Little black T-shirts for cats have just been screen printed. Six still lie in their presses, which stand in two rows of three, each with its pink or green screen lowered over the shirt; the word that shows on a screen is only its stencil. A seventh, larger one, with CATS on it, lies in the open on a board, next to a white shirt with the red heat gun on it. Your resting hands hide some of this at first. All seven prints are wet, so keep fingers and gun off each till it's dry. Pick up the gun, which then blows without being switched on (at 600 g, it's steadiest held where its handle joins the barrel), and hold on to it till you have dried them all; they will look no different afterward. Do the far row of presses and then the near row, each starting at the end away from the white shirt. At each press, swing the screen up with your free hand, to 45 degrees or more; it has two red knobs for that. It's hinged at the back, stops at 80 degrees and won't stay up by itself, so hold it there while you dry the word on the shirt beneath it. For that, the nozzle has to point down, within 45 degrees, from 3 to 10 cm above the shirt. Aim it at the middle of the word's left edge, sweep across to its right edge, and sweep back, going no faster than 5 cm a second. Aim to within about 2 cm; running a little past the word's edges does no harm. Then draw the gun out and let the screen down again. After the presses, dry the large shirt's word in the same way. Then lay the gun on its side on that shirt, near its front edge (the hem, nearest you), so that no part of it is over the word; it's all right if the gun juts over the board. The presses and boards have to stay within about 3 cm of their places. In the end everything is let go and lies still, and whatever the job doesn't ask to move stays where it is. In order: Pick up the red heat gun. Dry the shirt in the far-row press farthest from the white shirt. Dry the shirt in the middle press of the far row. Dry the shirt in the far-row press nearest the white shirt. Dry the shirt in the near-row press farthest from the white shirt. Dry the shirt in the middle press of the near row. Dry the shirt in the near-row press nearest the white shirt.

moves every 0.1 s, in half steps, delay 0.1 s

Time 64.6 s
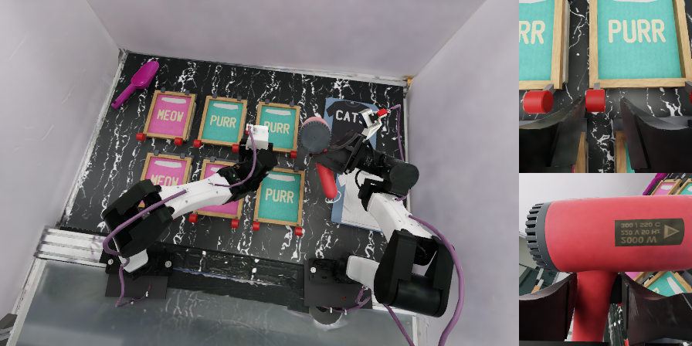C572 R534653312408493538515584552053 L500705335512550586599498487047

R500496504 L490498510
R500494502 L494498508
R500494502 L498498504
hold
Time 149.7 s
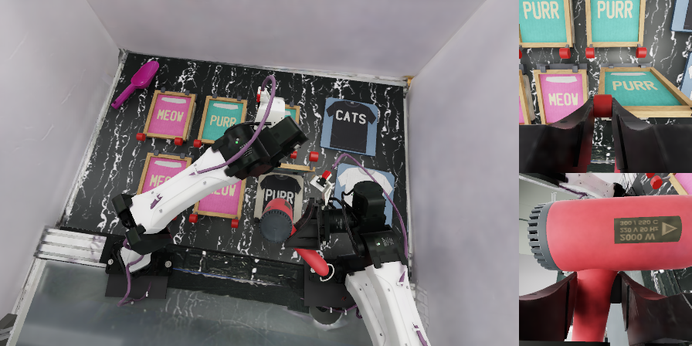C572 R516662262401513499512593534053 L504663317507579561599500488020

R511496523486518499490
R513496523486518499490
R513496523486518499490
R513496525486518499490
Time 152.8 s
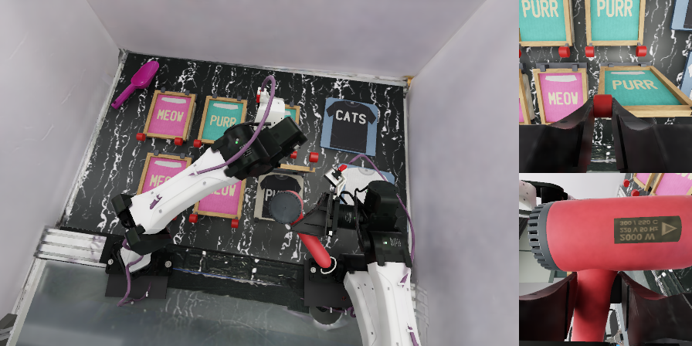C572 R520661269402514515517597519053 L504663316507579561599500488020

R487502477522482499490
R487500477522482501490
R487500477520482501490
R489500477522482501490
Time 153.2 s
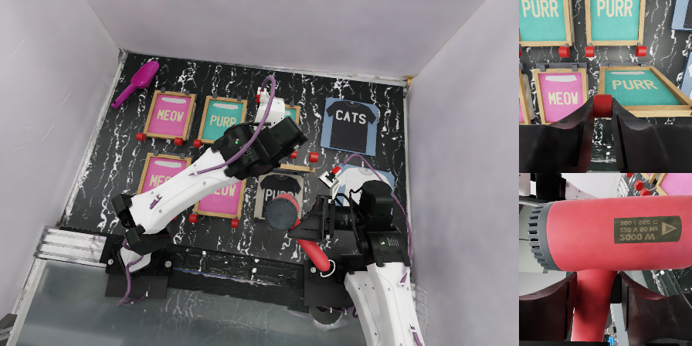C572 R518661266401514509516595525053 L504663316507579561599500488020

R489502479522482501490
R489502479522482501490
R489500477520482501490
R489500477518482501490
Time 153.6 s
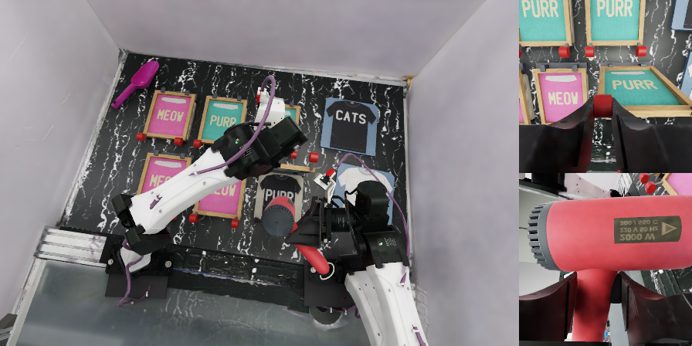C572 R517662263401514502514594532053 L504663316507579561599500488020

R491500478518484503490
R491500478518484503490
R493502478518484503490
R491502476520484503490
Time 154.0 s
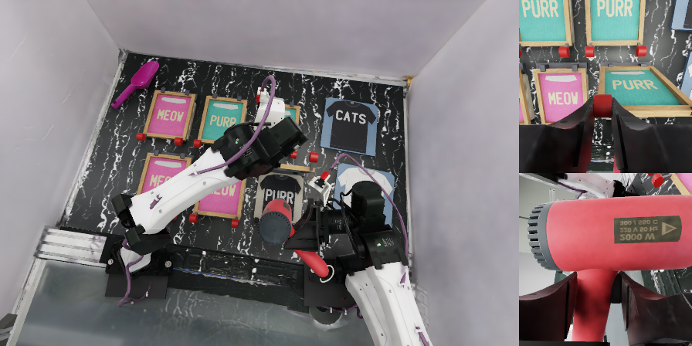C572 R515662260401514496512593536053 L504663316507579561599500488020

R493502476520484503490
R493502476520484503490
R493502480520484503490
R493502478518484503490
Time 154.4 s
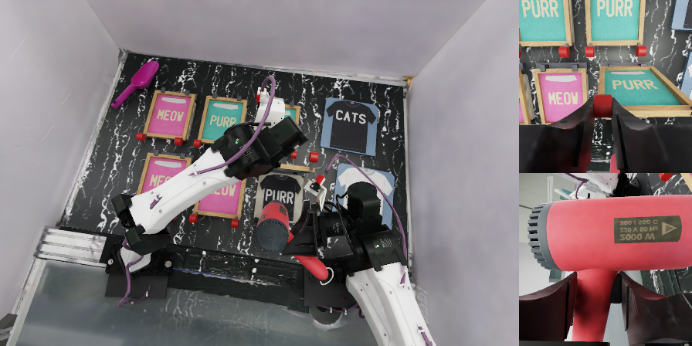C572 R514662257401514491509591541053 L504663316507579561599500488020

R493502478518484503490
R493502478516484503490
R493504480516486503490
R493504482516486503490
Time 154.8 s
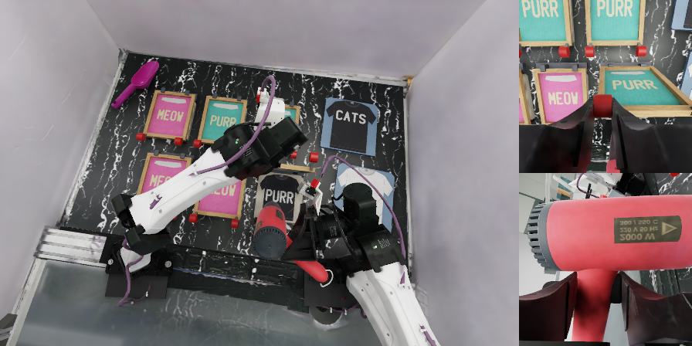C572 R513662254402514485506589546053 L504663316507579561599500488020

R493508484518486503490
R493510484520486503490
R493512486520486503490
R493512486520486503490
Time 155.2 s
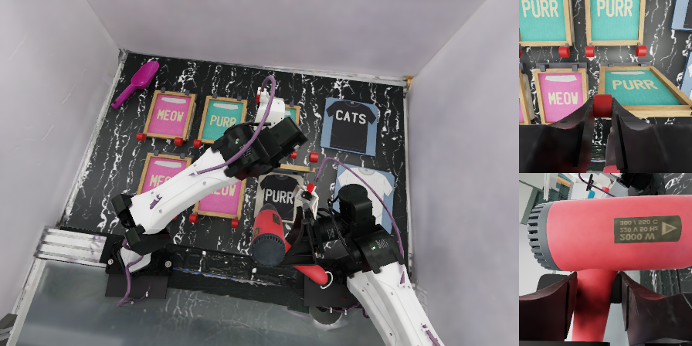C572 R512663252403514480502587550053 L504663316507579561599500488020

R493514488518486503490
R493514486518488503490
R504504506514504497490 L500498502
R517494523512522489490 L500496504
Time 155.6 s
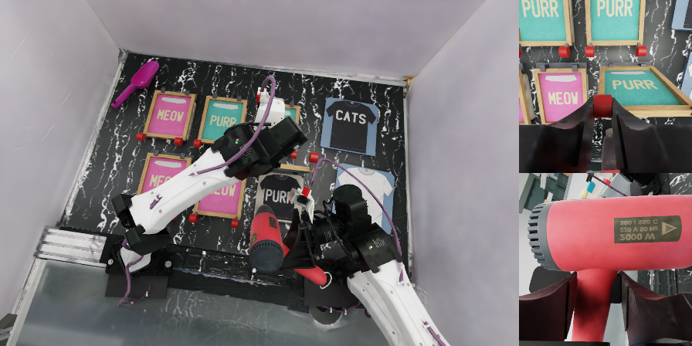C572 R512664250404515475499584554053 L504663316507579561599500488020

R530480541509536486490 L500498504
R536472550505544482490 L500498504
R542474544501544480490 L500498502
R546480538495542478490 L500496502
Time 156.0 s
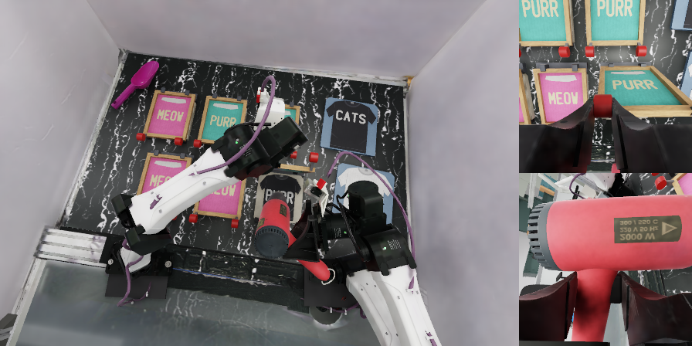C572 R515659258402522495515581557053 L504663316507579561599500488020

R550482532491542478490 L500498504
R552482532491542478490 L500498502
R555480525491542478490 L500496504
R555478519493540480490 L500496504
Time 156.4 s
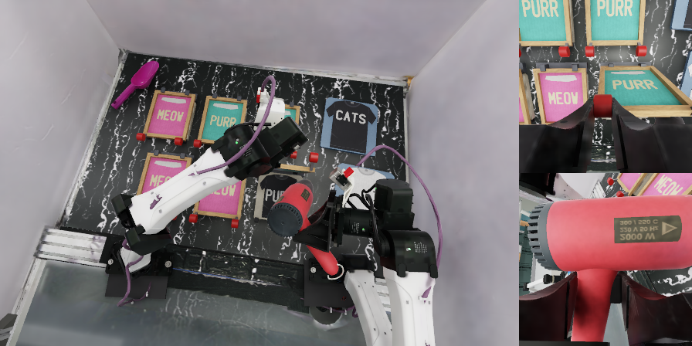C572 R523653267407532521538579549053 L504663316507579561599500488020

R559476523495540482490 L500496502
R559478527495538482490 L500498502
R541488514493524488490 L500498502
R539492522494520490490 L499502484
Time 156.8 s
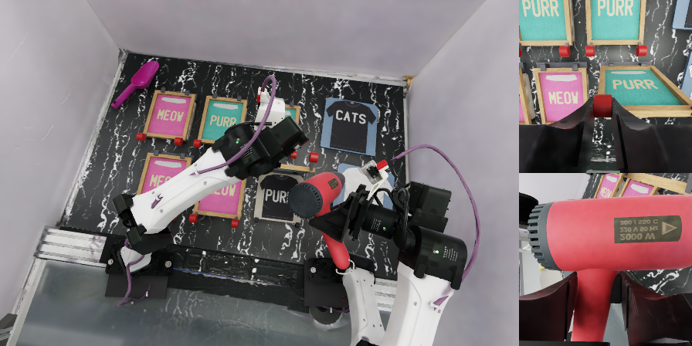C572 R534647274420541544557574536053 L504663316507579561599500489020

R541496528494520492490 L496504466
R544494534494522492490 L496508456
R542494542496520494490 L491518436
R534498544496514496490 L490526424
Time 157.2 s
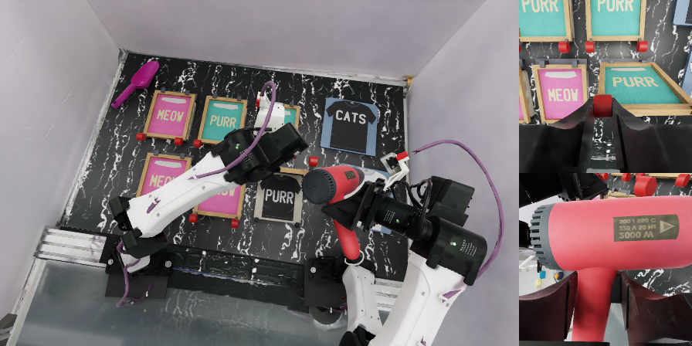C572 R541646280428546552565572525054 L504664313507579561599500488020

R532500550496512498490 L490532414
R526498541500508498490 L491528432
R522498545500506500490 L493534438
R520500549500506500490 L493540436
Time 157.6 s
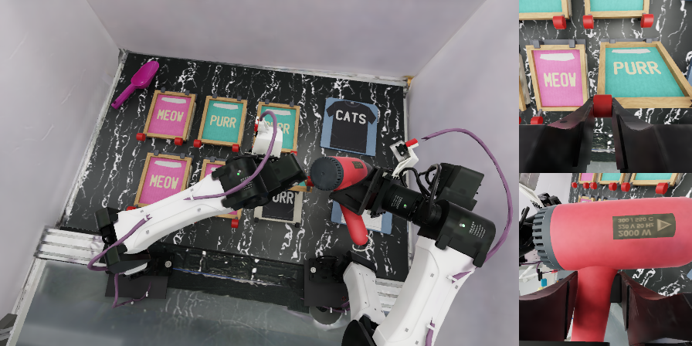C572 R546646286432550555567572518054 L502668301506580560599502488020

R519500555500504502490 L494548426502496496500
R516500545 L493540444502496496500
R510502546502500502490 L496546450502496496500
R504502546502498504490 L495552448504496494500
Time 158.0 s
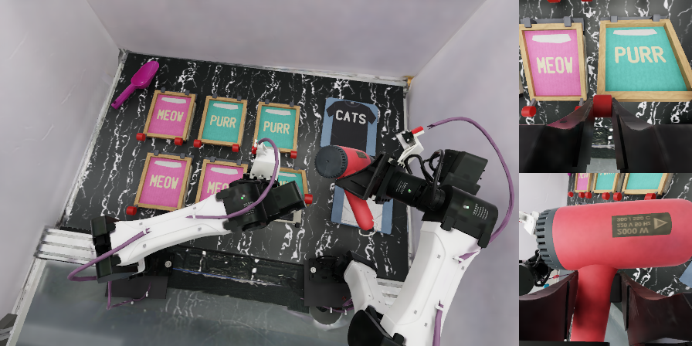C572 R550647293434551556567573513054 L501675291505580560599503488020

R503502552500496504490 L497562440504498492507
R502500544 L498552456504496492500
R502502544502496504490 L498556462504496492500
R498502544504496504490 L500560464504498492500
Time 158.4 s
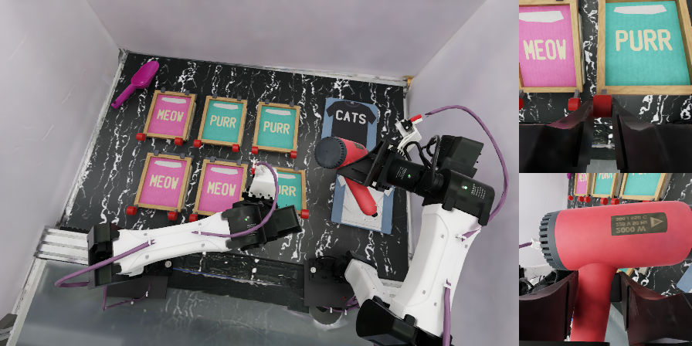C572 R551648300433551554566574511054 L500684282505580560599503488020

R494502546502494506490 L500572458504498492500
R494502540502494504490 L500558468504496492500
R494500538504496504490 L501554476504496492500
R492498534504496504490 L501550482502496492500
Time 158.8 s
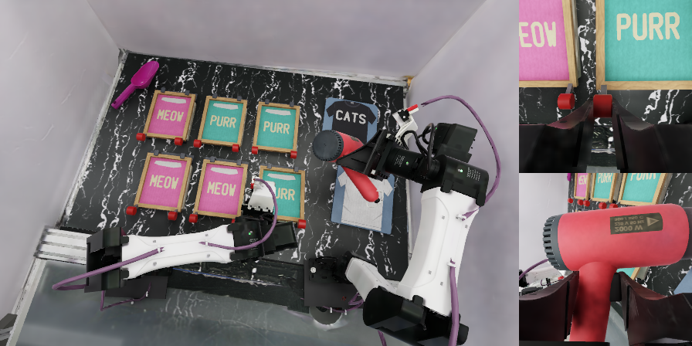C572 R552650307432551552564576510054 L500693277505580560599503488020

R490498533504494506490 L501554482502498494500
R489498531504494506490 L501550484502498494500
R489498525504494506490 L501546486
R489492515506496504490 L502538490
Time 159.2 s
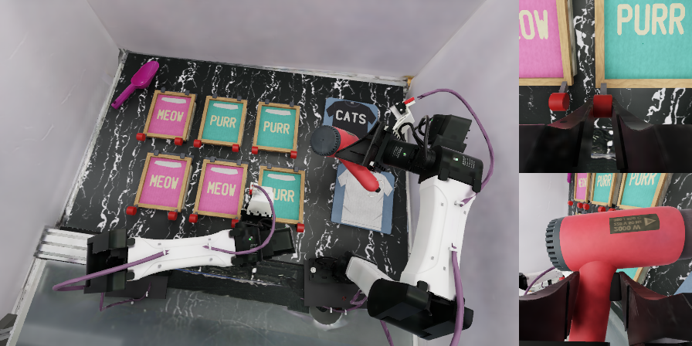C572 R552652311431551551563577509053 L499699275506579561599501489020

R487490513506494504490 L502534490
R487490515506494504490 L502534492
R487492519504494506490 L502536492
R485496519504494506490 L502538492
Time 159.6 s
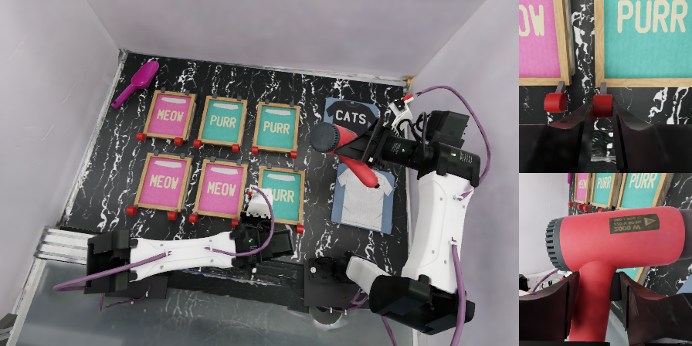C572 R552652314430551551563577510053 L499701275506579561599501489020

R485494519504494506490 L502538492
R485490513506494506490 L502534492
R486488509506494504490 L502528494502498498528
R488486503506494504490 L502524494502498498528
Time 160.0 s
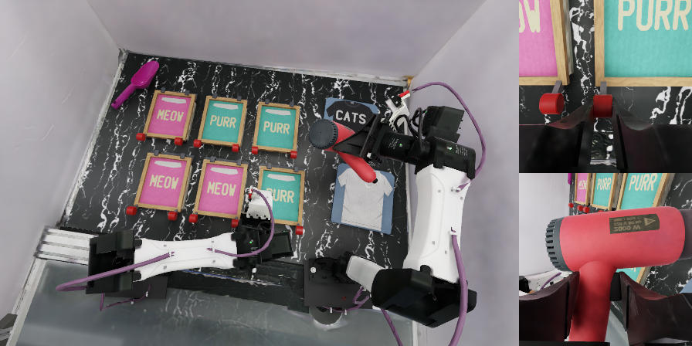C572 R551654316429550550562578509053 L499703274506579561599501489023

R488486501506494504490 L502522494500498498521
R486488499506494504490 L502522492
R486490497506494504490 L502522492
R488490497506496504490 L502520492
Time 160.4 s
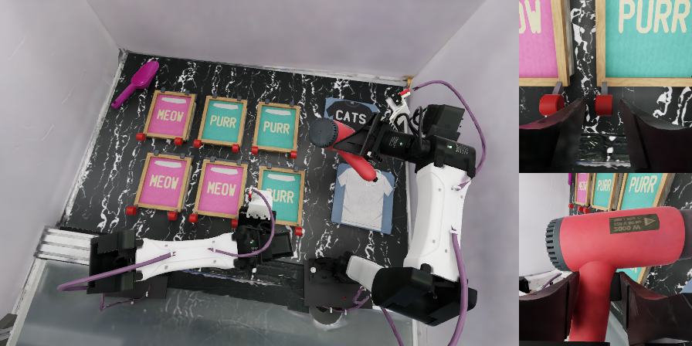C572 R551653317429550550562578510053 L499704274505579561599502489047

R490490496504496504490 L504514494
R492490496504498504490 L506506496
R492492494502498504490 L506500498
R494492494
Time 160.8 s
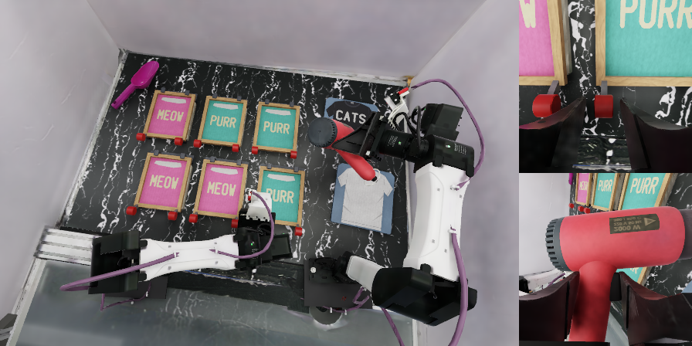C572 R550653317429550550562578511053 L499706274506579561599501490047

R496494494
R496496494
R498498494
R498500494
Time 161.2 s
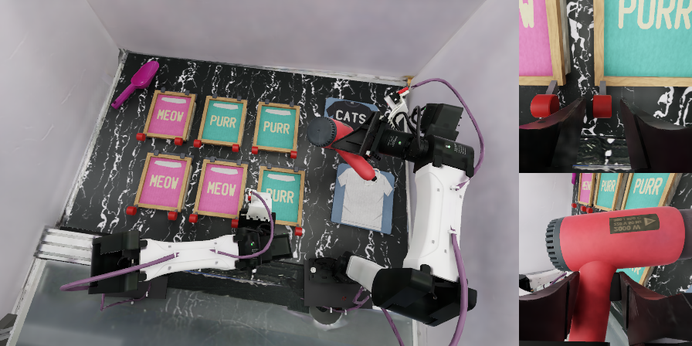C572 R550652317428548550561578513053 L500706274506579561600500490047

R500502496
R500506498
R502508500
R502508500
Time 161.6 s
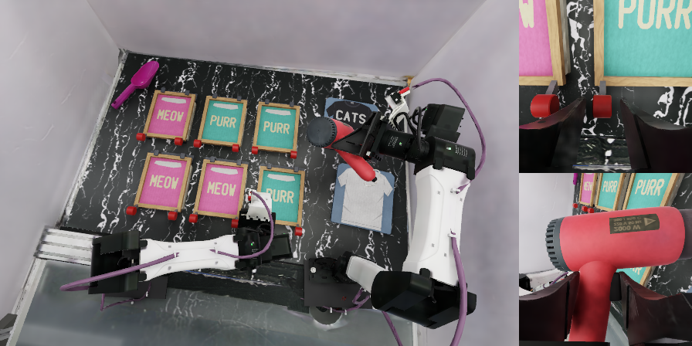C572 R550651317428548550561578514053 L500706274506579561600500490047

R502506500
R502506500
R502506500
R502504500
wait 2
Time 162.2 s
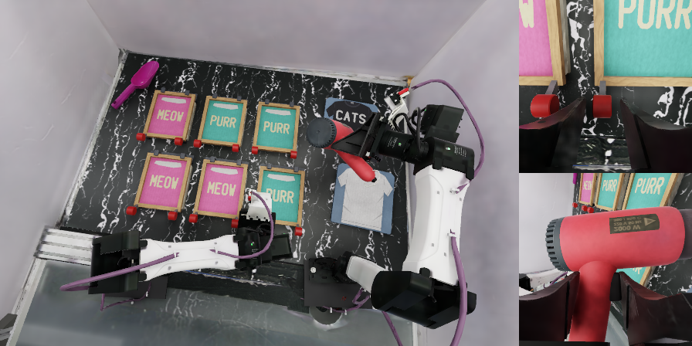C572 R549652316428548550561578513053 L500706274506579561600500490047

hold
R497508516498498502490 L498486500
R492512532498496504490 L498474500
R486518549498494506490 L492444502
R483520561500492506490 L488416507
R485512559504492506490 L486404509502502494500
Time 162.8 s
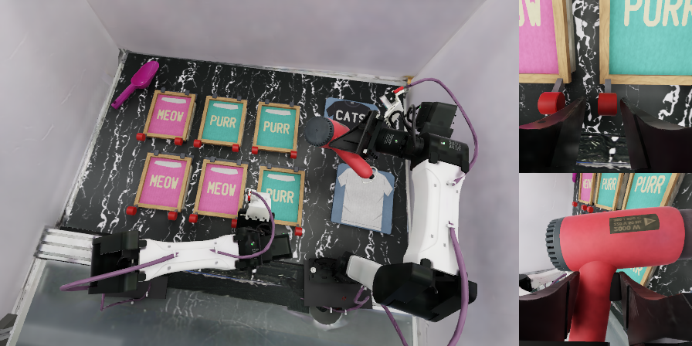C572 R548655319426548547559580512053 L498705273503579561599503490047

R485506563508492508490 L471394513502502492500
R481500569510492508490 L457396518502502494500
R481494567512492507490 L451410520
R477494571512490507490 L441416527
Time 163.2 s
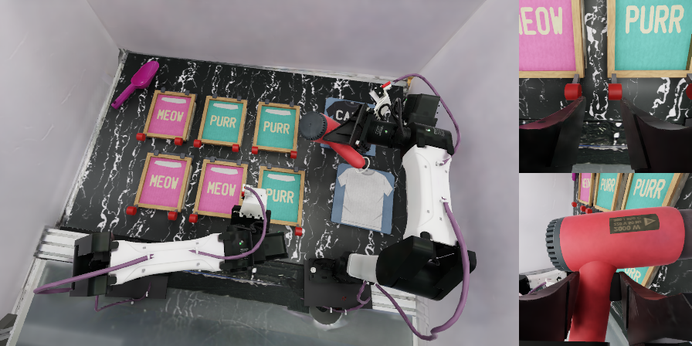C572 R546660327423547543556582511053 L494693274506579561599501489047

R477494569512490509490 L435424529
R479492567512492509490 L435432529
R479494565512492507490 L435444525
R481492557512494507490 L441460521
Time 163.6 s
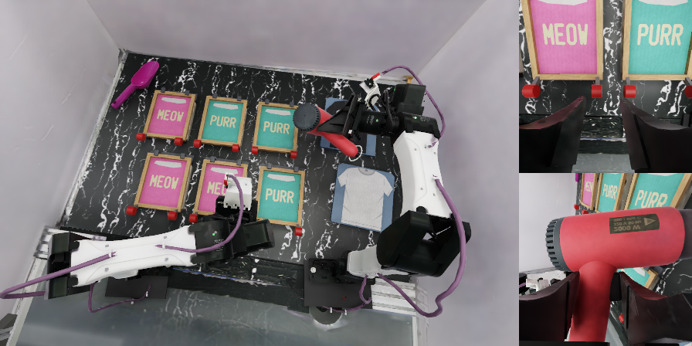C572 R543664335420544540553584513053 L486682278507579561599499490047

R481486553514494507490 L445476517
R482484547514494505490 L453484514
R486480539512494505490 L462490510
R488478537512496503490 L472492507
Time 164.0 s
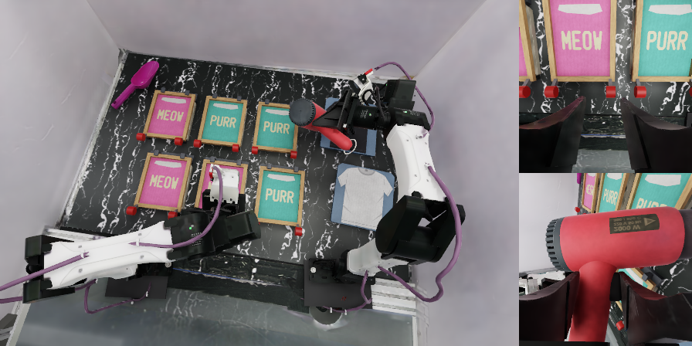C572 R541667340418542539551585515053 L480678280507579561599499489047

R490480533512496503490 L476494507
R490480533512496503490 L478494507
R488482533512496503490 L478494507
R488482535512496503490 L478492507
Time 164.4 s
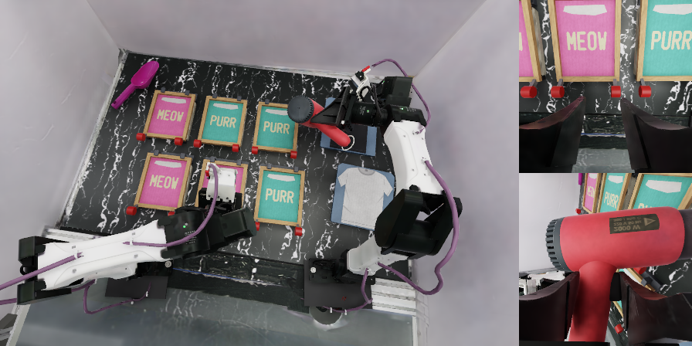C572 R540668343417541538550585516053 L478677280507579561599500489047

R487482531510496504490 L480492507
R489478527510496504490 L482494507
R493476522512496503490 L486496507
R495474518512498501490 L488498505
